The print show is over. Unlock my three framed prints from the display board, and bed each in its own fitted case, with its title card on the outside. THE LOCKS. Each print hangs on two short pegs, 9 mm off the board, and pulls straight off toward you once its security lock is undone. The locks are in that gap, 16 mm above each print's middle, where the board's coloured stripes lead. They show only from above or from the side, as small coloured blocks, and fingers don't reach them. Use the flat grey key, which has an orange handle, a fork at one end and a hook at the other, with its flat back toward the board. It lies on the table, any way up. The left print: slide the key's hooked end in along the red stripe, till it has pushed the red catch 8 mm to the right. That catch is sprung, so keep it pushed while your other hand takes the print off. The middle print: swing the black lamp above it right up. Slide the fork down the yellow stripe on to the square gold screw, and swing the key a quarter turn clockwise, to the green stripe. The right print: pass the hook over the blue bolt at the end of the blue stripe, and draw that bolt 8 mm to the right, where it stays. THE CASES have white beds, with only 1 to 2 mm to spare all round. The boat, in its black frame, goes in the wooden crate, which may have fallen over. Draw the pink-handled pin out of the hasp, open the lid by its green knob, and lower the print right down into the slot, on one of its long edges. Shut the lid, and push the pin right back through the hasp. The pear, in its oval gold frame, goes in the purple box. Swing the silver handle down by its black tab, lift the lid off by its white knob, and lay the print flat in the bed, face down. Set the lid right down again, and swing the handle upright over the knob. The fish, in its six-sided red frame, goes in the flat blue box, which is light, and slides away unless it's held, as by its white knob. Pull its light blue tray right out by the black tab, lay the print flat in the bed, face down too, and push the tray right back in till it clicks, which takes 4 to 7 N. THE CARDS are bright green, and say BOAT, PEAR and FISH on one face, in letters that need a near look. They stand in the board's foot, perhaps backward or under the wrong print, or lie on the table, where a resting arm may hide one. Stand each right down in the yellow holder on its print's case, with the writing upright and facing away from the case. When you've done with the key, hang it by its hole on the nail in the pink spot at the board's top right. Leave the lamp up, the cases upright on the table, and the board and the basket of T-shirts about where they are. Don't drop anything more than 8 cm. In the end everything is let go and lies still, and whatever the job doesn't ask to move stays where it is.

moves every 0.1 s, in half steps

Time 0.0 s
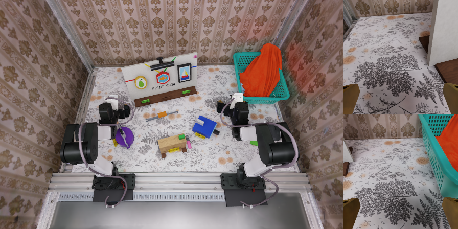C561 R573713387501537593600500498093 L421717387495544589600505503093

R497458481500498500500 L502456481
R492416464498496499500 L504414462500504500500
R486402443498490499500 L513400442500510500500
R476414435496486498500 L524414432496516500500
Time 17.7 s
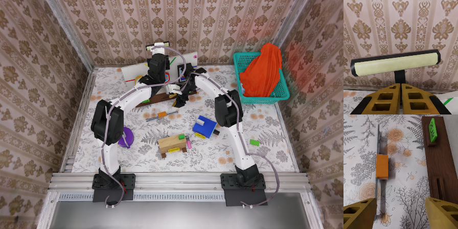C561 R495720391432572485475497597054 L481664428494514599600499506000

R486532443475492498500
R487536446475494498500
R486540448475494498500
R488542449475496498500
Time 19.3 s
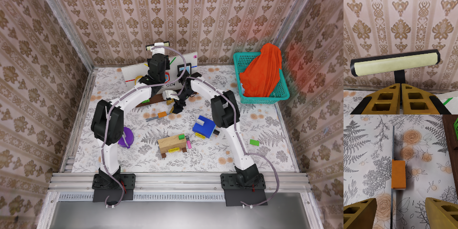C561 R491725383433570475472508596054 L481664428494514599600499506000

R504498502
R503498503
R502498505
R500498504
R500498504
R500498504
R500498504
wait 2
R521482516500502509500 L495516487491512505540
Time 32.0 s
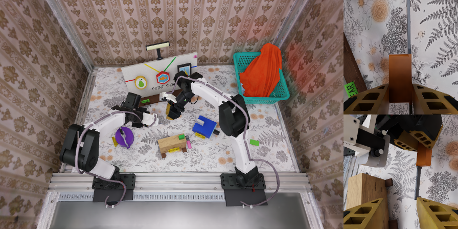C561 R490705360435567464491540591034 L465721364536587534482542411022

R497480501505500502500 L523436512568526508490
R496494500 L524432515569524507490
R496504500 L531430514571520507490
R497504501 L536426514572518506490
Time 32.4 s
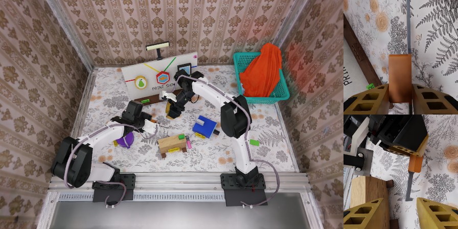C561 R490702360434567465491539592034 L468718360536580549467560427022

R497504501 L544424513570516505490
R498504504 L546424516565512502490
R498504504 L544424519559506500490
R499504502 L537428521552502497490
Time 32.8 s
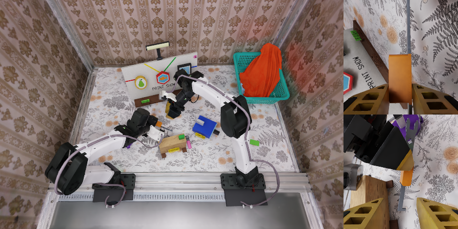C561 R489702360434567465491538592034 L475715358537571561456571444022

R500508500 L530430522546500494490
R500508500 L523434521542500490490
R500508500 L522434519540500489490
R500508500 L523436517537500490490
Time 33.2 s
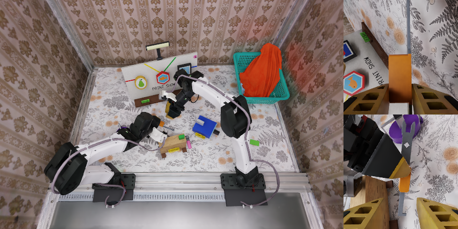C561 R489702360434567466491538592034 L477713357536565567453575453022

R500508500 L526436516535500489490
R500508500 L526436516533500489490
R500508500 L520440515530500487490
R500508500 L513446515525498487490
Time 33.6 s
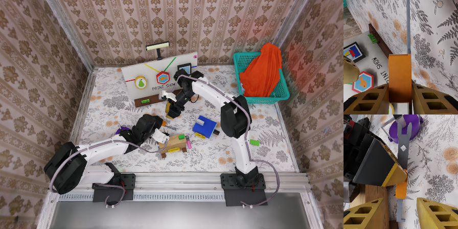C561 R489702360434567466491538592034 L480712357536561571451577459022

R500508500 L511450516524498486490
R500506500 L511450516522498486490
L511450514520500485490
L511452514519500487490
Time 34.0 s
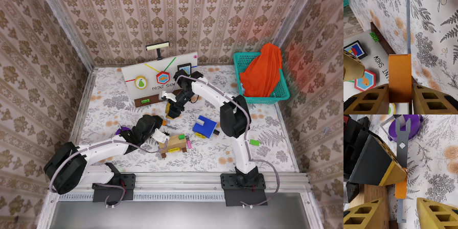C561 R489703360435567465491539592034 L480710357536559573452578461022

L510454513516500488490
L509464510514500489490
L506476507510500493490
L505488504504500495490
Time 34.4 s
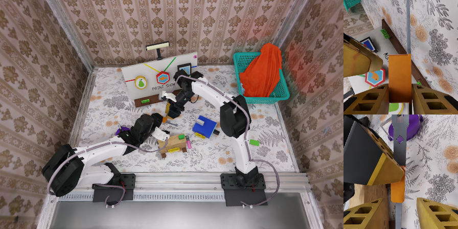C561 R489703360435567465491539592034 L481706359538552576456583466022

L504496502
hold
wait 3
R493504495
R487508490
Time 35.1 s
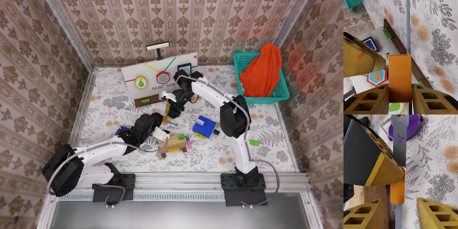C561 R489703360435567465491539592034 L481705359539551577456583466022

R485512485
R485516485
R491518485
R495514491
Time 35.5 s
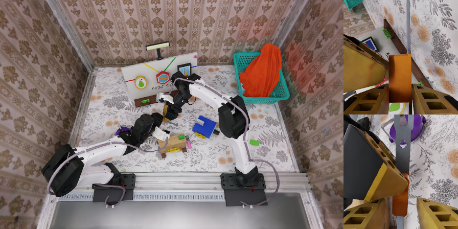C561 R486704358435567465490539592034 L481705359539551577456583466022

R495516491
R494518489
R496518489
R498514490
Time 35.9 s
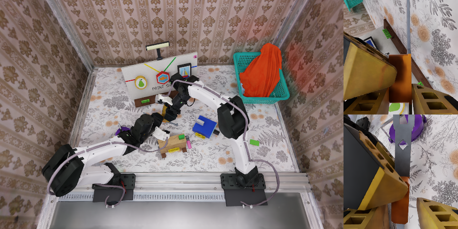C561 R485706357434567465490539592034 L481705359539551577456583466022

R502508495
R504508495
R504508495
R504508495
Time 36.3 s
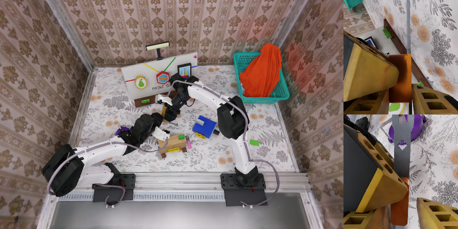C561 R485706357435567465490539592034 L481705359539551577456583466022

R504506495
R502502496
R501498498
R501494498
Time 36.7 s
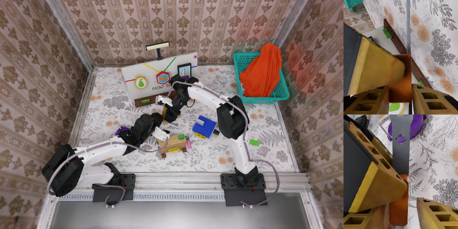C561 R485708357435567464491540591034 L481705359539551577456583466022

R501494498
R501494498
R501492498
R500492500
R500492500
R500492500
R500492500501500503476
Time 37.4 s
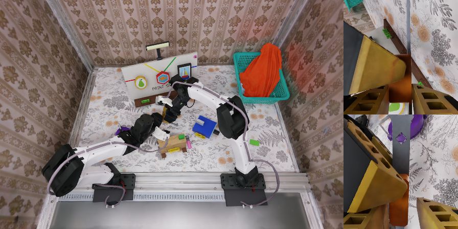C561 R485708357435567464491540591028 L481705359539551577456583466022

R500492500501500503476
R500492500499500502487
R502494501499500502492
R501494503499500502492
R501494503499500502492
R501494503
R499494502
R499494502
R497494501
R497494501
R497494501
R497494501
R497494501
R497494501
R497494501
R497494501
R497494501
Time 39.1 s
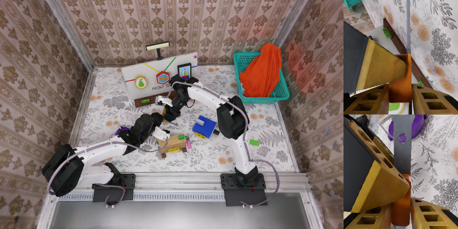C561 R485708357435567464491540591018 L481705359538551577457583466022

R498494499
R496496498
R496496498
R498496499
R497496501
R497496501
R498496499
hold
R498496499
R498496499
R498498499
L498500499500500500516
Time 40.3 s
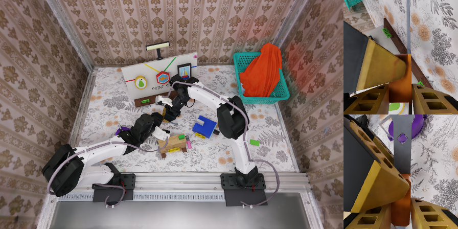C561 R485707357435567464491540591018 L481705359538551577457583466023

L496500498500500500516
L497500497500500500512
R504510500 L497500497
R506510501 L485484474
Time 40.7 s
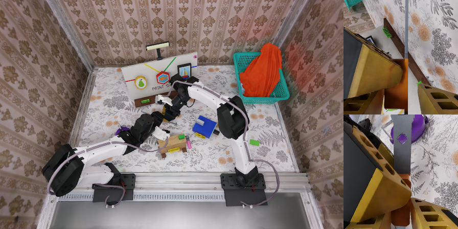C561 R484706356434565463490541591018 L481705359538551577456583466036

R504510500 L474468451
R506510501 L466460439
R520490485504500491490 L457482459501500492500
R533468469508500486490 L450518484499500488500
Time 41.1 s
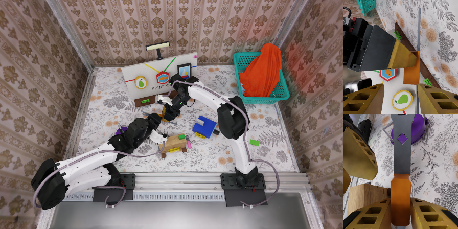C561 R485704356433565464490539591018 L479697352545546577459587471036

R546452455512500483490 L450540500496502485500
R544472460508502482490 L467522505499502487500
R541488448505500474490 L486490527509510475500
R539506436504500467490 L490476548515512467500
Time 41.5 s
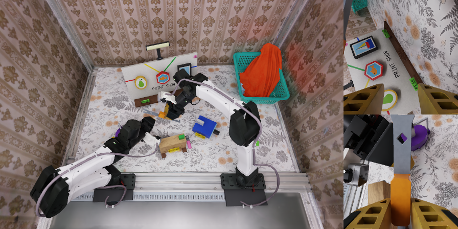C561 R489692351433568470489531595018 L472704353546548574463587467036

R543510423504502460490 L481484564515512465500
R530514413508504458490 L487488569517518466500
R517522411512506457490 L498480569520522465500
R505536415513506456490 L499466576524522465500
